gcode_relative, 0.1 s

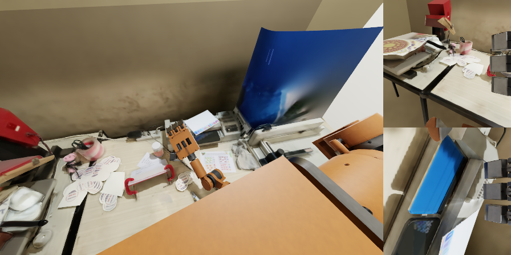R 537 -139 99, 32 -17 -93, -63 69 -34, 76, tips -131 -43 140, -177 -128 128, -156 -160 127, -132 -186 115. L -33 318 271, 45 70 -56, 89 -27 37, 93, tips -132 47 138, -185 153 123, -160 181 122, -131 205 111. Base. Head -25 48. Camera 83 -25 783, 59 -27 -76, -42 -91 0

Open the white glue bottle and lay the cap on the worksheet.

T1 G91 G1 X-4.0 Y10.4 Z11.6 A0.7 B0.6 C1.6 S75.0
T2 G91 G1 X0.0 Y0.0 Z0.0 A0.0 B0.0 C0.0 S92.3
